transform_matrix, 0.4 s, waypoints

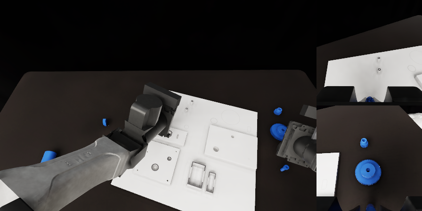R 398 -412 29, 65 -27 -71, -38 -93 0, 36. L 499 -65 47, 76 -48 -44, -53 -85 1, 11. Camera 175 -36 559, 59 0 -80, 0 -100 -1
right matrix: 0.656 -0.377 0.654 0.398 -0.267 -0.926 -0.266 -0.412 0.706 -0.001 -0.708 0.029; gripper: 0.036
left matrix: 0.377 -0.531 0.759 0.499 -0.228 -0.847 -0.479 -0.065 0.898 0.007 -0.440 0.047; gripper: 0.011

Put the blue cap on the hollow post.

right matrix: 0.655 -0.378 0.654 0.398 -0.269 -0.926 -0.265 -0.412 0.706 -0.002 -0.708 0.029; gripper: 0.035
left matrix: 0.385 -0.530 0.756 0.497 -0.238 -0.848 -0.473 -0.064 0.892 0.003 -0.453 0.040; gripper: 0.000
